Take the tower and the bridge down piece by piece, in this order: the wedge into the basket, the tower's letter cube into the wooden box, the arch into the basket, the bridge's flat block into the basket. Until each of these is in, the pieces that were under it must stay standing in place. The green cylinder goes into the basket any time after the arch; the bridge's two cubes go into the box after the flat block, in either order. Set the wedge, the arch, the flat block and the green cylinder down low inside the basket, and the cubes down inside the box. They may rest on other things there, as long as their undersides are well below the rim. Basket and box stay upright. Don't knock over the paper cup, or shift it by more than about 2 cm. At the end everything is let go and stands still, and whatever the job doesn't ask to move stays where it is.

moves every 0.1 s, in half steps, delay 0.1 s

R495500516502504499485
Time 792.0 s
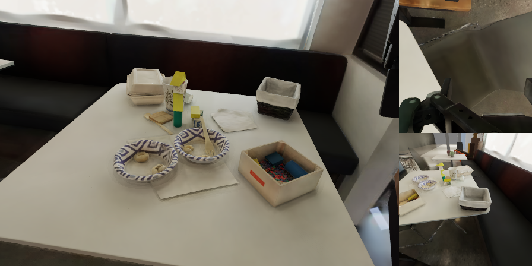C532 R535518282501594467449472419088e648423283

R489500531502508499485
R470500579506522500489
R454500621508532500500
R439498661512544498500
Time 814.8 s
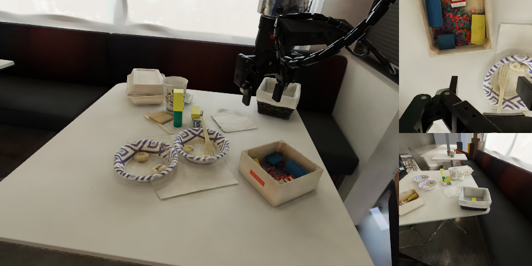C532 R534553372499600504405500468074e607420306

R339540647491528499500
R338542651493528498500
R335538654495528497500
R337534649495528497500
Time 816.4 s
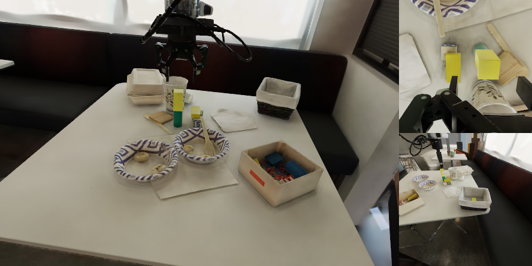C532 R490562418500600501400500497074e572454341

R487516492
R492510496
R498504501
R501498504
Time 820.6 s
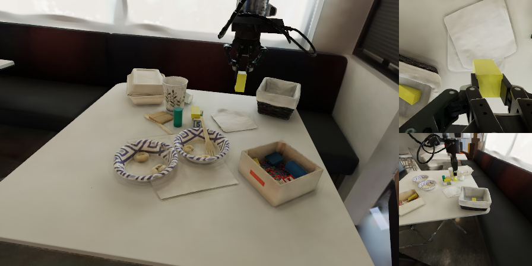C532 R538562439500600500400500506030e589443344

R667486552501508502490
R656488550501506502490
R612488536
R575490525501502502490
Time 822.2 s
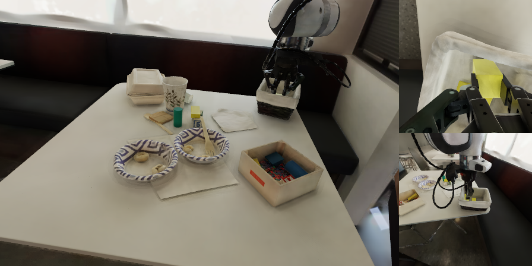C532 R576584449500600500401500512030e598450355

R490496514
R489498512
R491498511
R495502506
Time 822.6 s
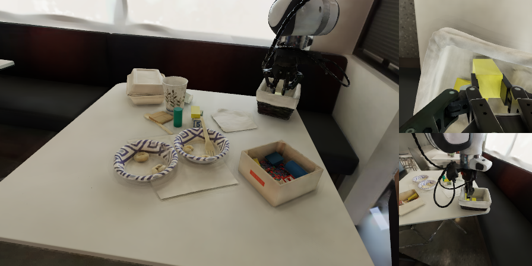C532 R575583450499600501401499512030e598450355

R499504503
R500504500
hold
hold
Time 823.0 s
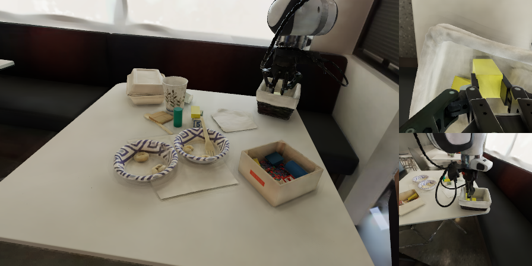C532 R575583451499600500401499511030e598451356

hold
hold
hold
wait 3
R501498497502500499514
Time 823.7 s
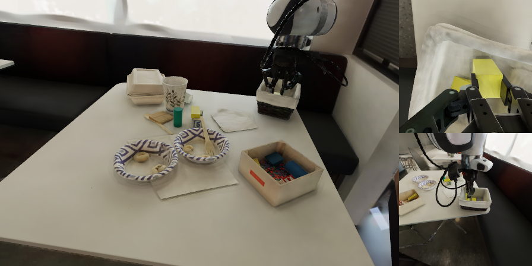C532 R575583451499600500401499511030e598451356

R501498497502500499508
R502480493499500498508
R504462486497500497500
R488416481
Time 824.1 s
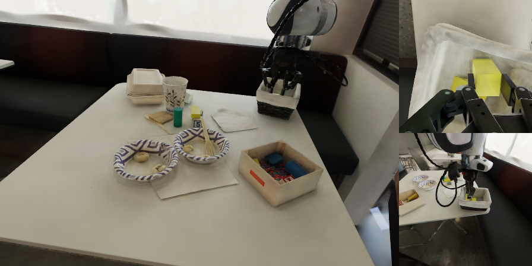C532 R575583451499600500401499511037e598451355

R472374477
R427374468501496497518
R391390459506496498518
R356434442505494496514
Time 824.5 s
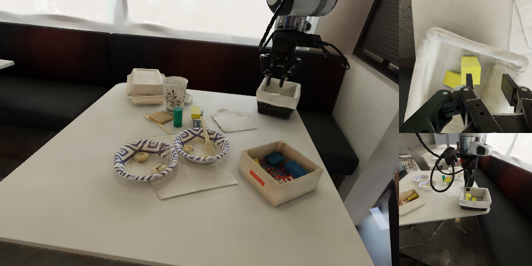C532 R568569449498600498400498509046e597446351

R337472427503494495500
R330498419502494493500
R331506423501494491500
R334506431501494491500
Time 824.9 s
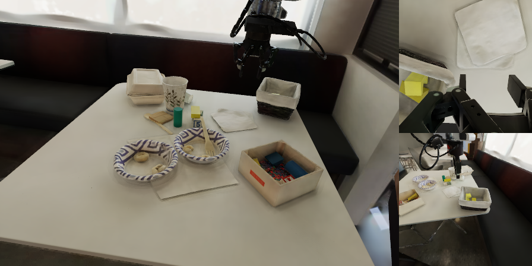C532 R541563439496600499400496504055e590443344

R332506439504494492500
R340518456505494494500
R347532466507496496500
R383572486507498496500
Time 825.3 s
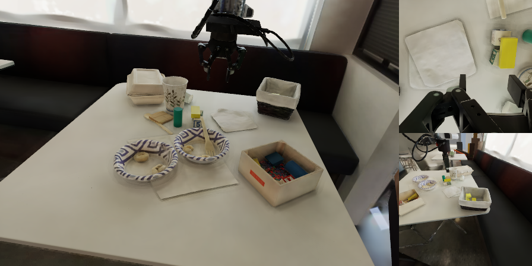C532 R515562426496600499400496498055e582445341

R415606504509500495500
R462614512506502494500
R492608515504504492500
R503572518504504492500
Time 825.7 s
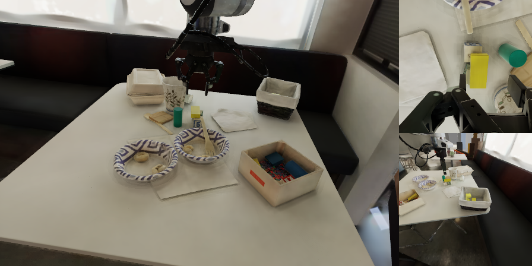C532 R502572422497600498400496496055e574453342

R502536520505504494500
R496510522508504498500
R496498520508504498500
R499498517508504498500
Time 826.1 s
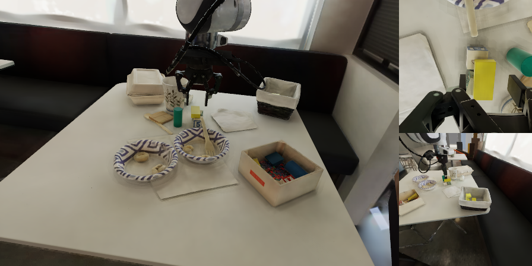C532 R502581422498600497400498496055e572458344

R502502514507504496500
R504504511505502496500
R500506508
R500506506
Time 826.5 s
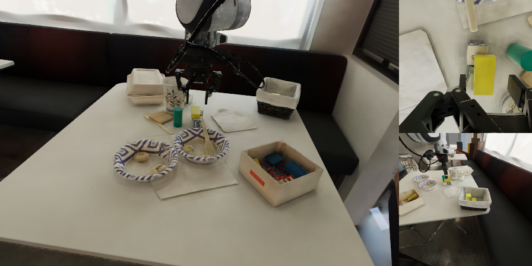C532 R503580423499600499400499497055e572458345

R497504505
R499504503
hold
hold
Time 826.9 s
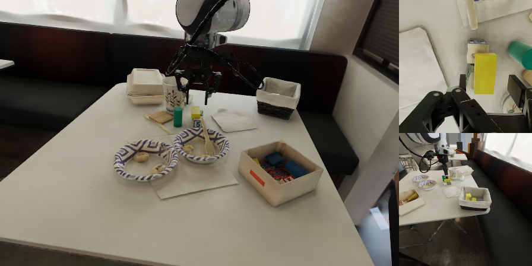C532 R503581424500600500400500498055e572459345

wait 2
R499500498
R498504501
R495524504503500503500
R490544509504500505500
R496552501501500502500
R504554492497500499500
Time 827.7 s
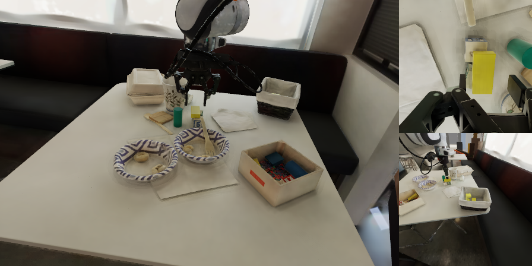C532 R502584425499600502400499497055e571460345

R504536492
R499516496
hold
R496496499
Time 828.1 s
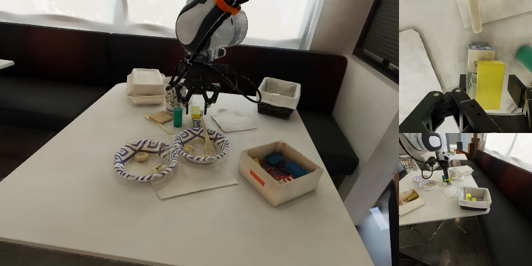C532 R503590424500600501400500497055e570463346

R497496499
hold
R501498497498500501460
R501498497498500501460
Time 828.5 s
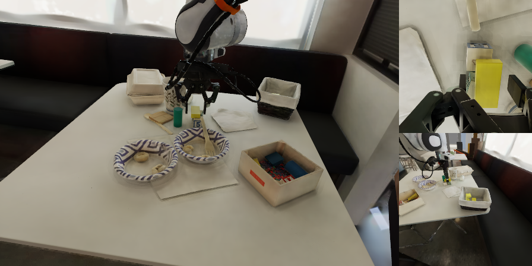C532 R502589424500600501400500497053e570463346

R501498497498500501460
R501498497498500501460
R506480492496500499470
R508462487494500495472
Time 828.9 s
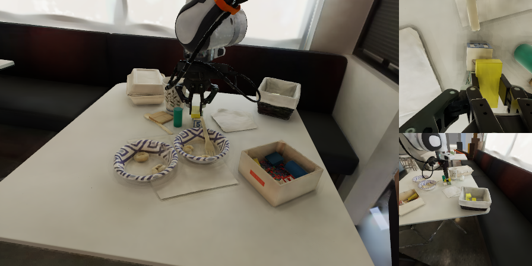C532 R502589424500600501400500497029e570463346

R510420486494500495472
R508378487495500497472
R524380495496494499490
R539398498496488499490
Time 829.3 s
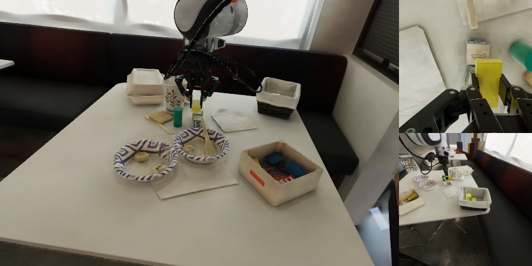C532 R502581425501600500400501497029e571460345

R583438518498470501490
R622472535501454502490
R664492549498438501490
R689496560501430502490
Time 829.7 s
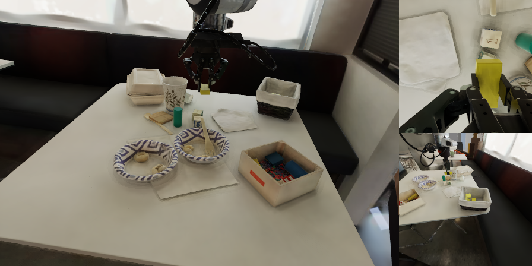C532 R511571430500600500401500484029e577453345

R697494560501424502490
R693490555501420502490
R688488550501418502490
R681486548501418502490
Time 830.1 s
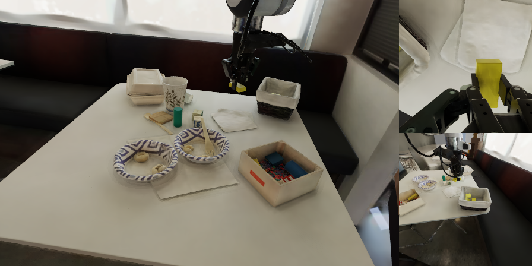C532 R537572441500600499410500456029e587450349

R679486549503416501490
R677488551503416501490
R662490550503422501490
R647490546503428501490
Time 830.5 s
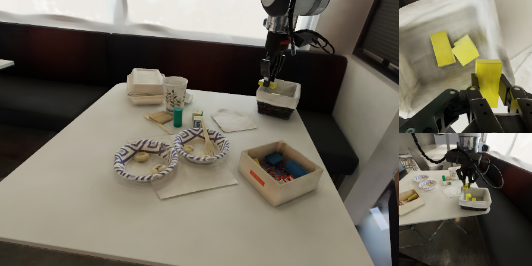C532 R566572451500600498434499425029e599448353

R603496535503444501490
R563502526504458501490
R522536523507474502490
R496570522509482501490
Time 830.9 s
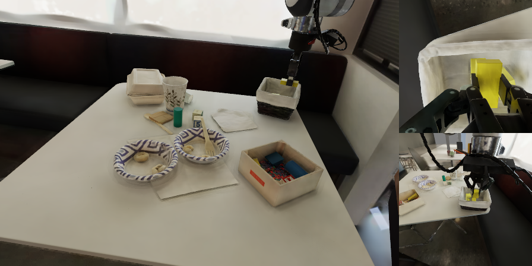C532 R588572457500600499458499409029e608448356

R488594516507488502490
R489604512506492500490
R497586503502492499490
R499562498497494499490
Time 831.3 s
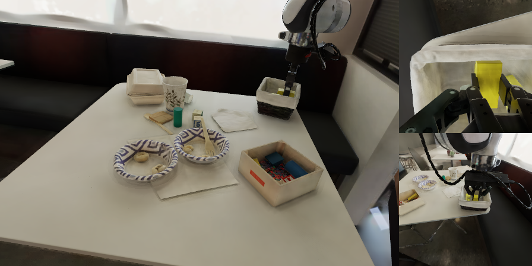C532 R587583457499600500461500408029e608453360

R499532503499494498490
R499510509502494499490
R497500511502494499490
R497496511502494499490
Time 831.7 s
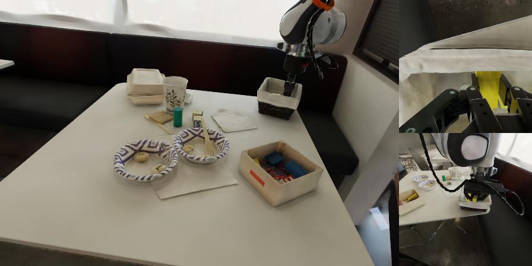C532 R588590456499600498461498408029e607457362

R499498509502494499490
R498500507502494499490
R499502504
hold
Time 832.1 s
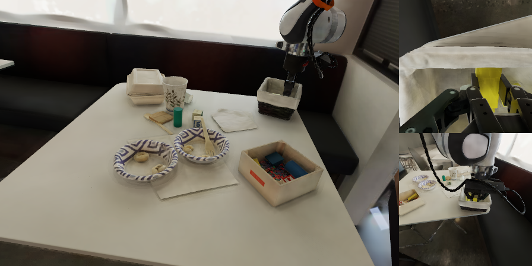C532 R587589457500600499462499407029e607457362

hold
hold
hold
hold
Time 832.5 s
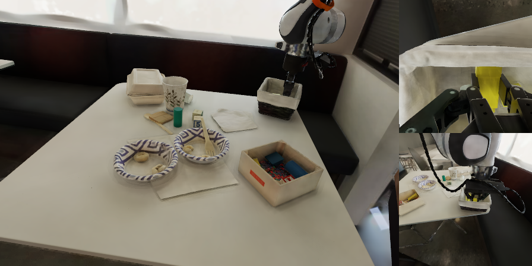C532 R587589457500600499464499407029e608457362

hold
hold
hold
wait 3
R499500498500500500514
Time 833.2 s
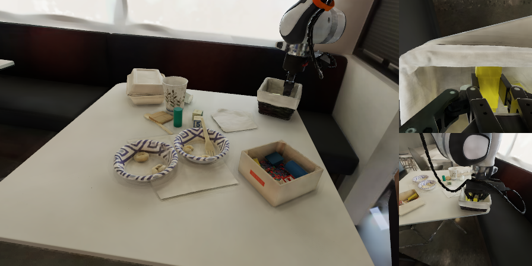C532 R587589458499600500464499407029e608457362

R499498498500500500508
R501480491497500499508
R502464485495500497500
R499418484495502497524
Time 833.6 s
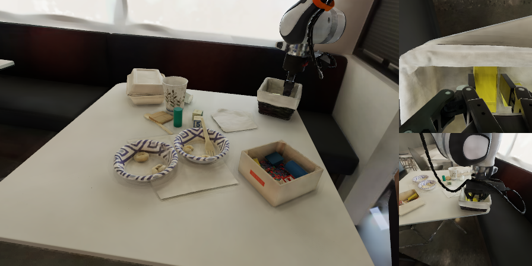C532 R587589458499600500464499407036e608456362

R494374481493502498524
R463370470496514499520
R432384458497526499510
R384426436497544499500
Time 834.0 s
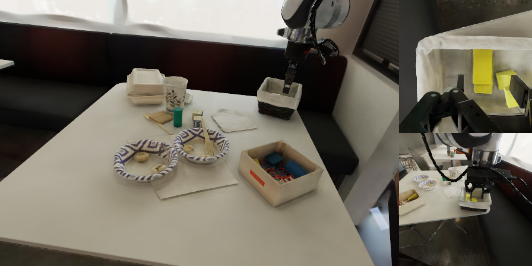C532 R585577459499600500462500408060e607452359

R347462414498558501500
R326486399496568499500
R323494396496572499500
R327492401498576501500
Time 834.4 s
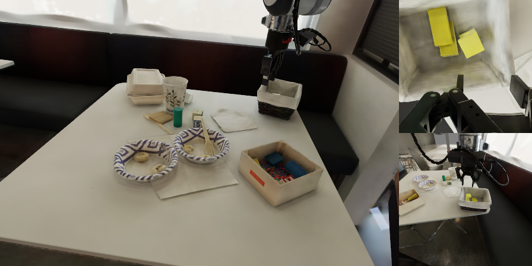C532 R562571450499600501440500420060e599447353

R332488406498576501500
R336488411498578501500
R335488415498578501500
R333488420498578501500
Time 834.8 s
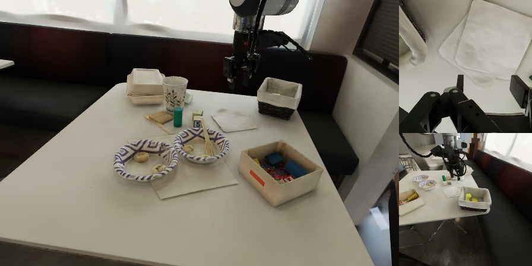C532 R534571437499600501417500445060e587447347

R327492424498578501500
R328498426496576499500
R329502428495576497500
R349522447496566501500
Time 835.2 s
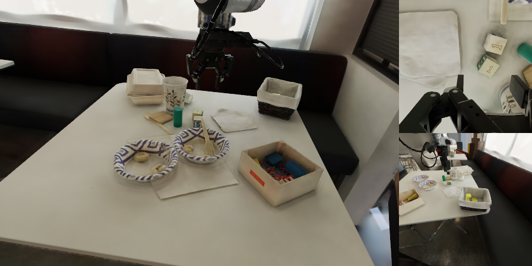C532 R507569425498600502403499478060e577450342

R368540466499556503500
R423558480496538499500
R467568489492526494500
R495550497492516494500
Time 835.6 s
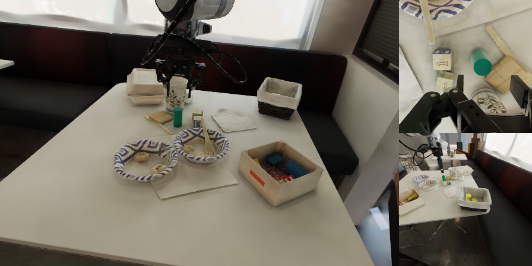C532 R488574418497600503400497500060e567458339

R504528501494512495500
R502506499495510497500
R498492494496508499500
R496490493496508499500
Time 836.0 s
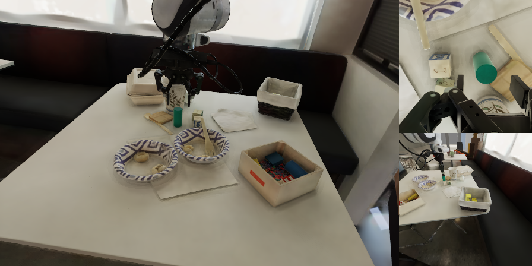C532 R489580418499600502400499503060e565462341

R497492490494508500500
R501494489495506497500
R501496491
R501500496
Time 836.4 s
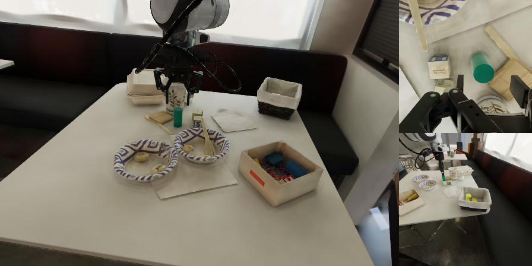C532 R488579418499600501400499506060e565462340

hold
hold
hold
hold
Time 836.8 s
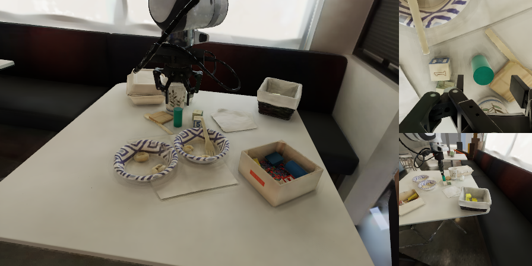C532 R488579417500600500400500507060e564462340

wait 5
R498510501
R497520503501500502500
R495534506501500504500
R492542509504500505500
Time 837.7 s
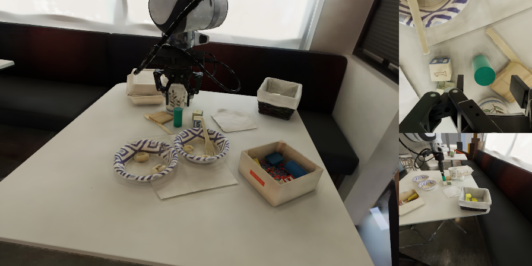C532 R488580417500600500400500507060e564463340

R495540506503498503500
R501536502501498502500
R500522500
R497510503
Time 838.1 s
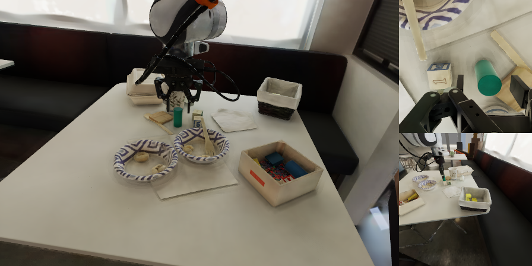C532 R489586417501600500400501507060e563466341

R494502506
R494498506
R494500506
R495500504
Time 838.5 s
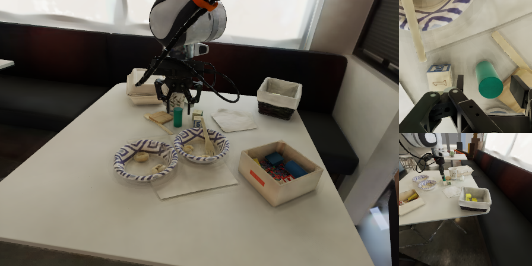C532 R489587417501600500400501507060e563466341

R497500503501498504460
R496502501501498502460
R499502498501498502460
R499502498500498500460
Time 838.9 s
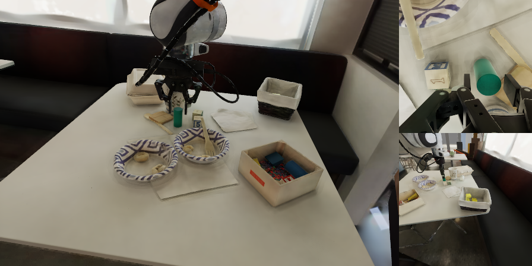C532 R488587418500600500400500507041e563467341

R509484495497500499465
R518466492495500497472
R545412511497500497472
R572358528497500499472
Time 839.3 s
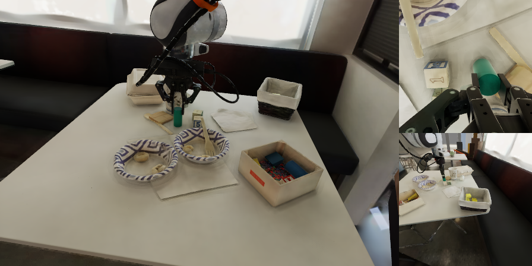C532 R488586418500600501400500507028e564465342

R617336553
R658336568497502499490
R688382571
R699432568495504497490
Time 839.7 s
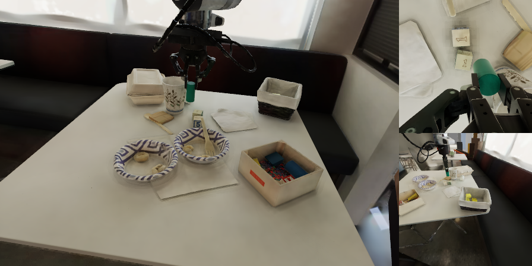C532 R501566430498600502400498507028e571456342

R698472564494504495490
R691492562494502495490
R682496565495502497490
R675492569
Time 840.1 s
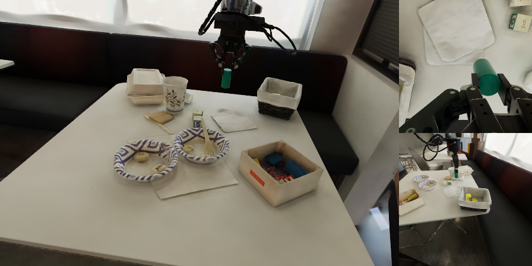C532 R530562445499600501400499509028e582450346

R671488572
R671486577497502499490
R669486579
R664488583497502499490
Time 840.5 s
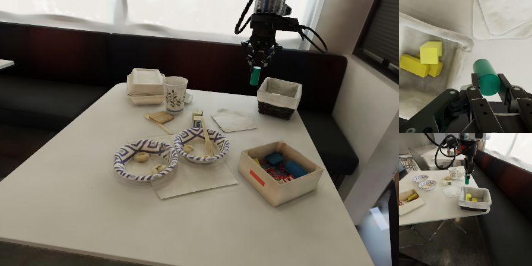C532 R554562456499600501400499509028e590450351

R641492575
R618496568
R572514551499502498490
R535532537
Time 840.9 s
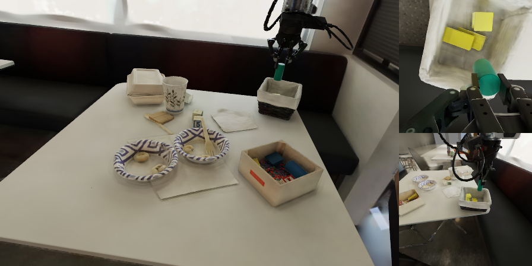C532 R580561469498600502401498511028e598452357

R505568524
R493600517501500497490
R492608515
R495604512
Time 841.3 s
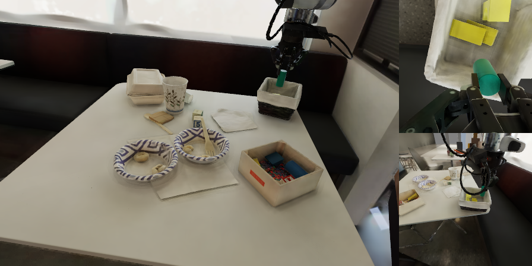C532 R583570471498600501401498511028e599458361

R497576505499500498490
R500550500497500497490
R499520503
R498500507
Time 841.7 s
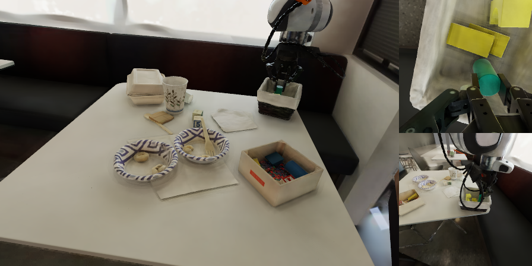C532 R583584470499600500401499511028e597465364

R496492508
R498490507
R499492504
R499494503
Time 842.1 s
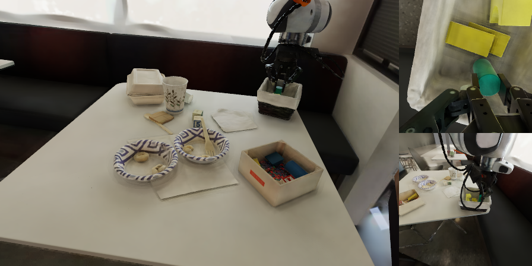C532 R583584471499600501401499511028e597466364

R501496502
hold
hold
hold
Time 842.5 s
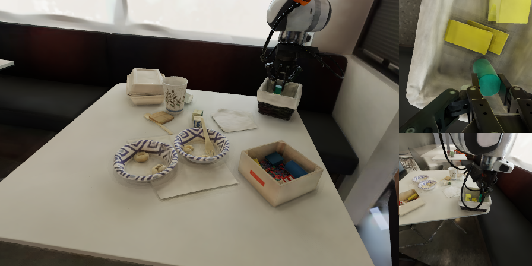C532 R583584472499600501401499511028e597466364

hold
hold
hold
hold
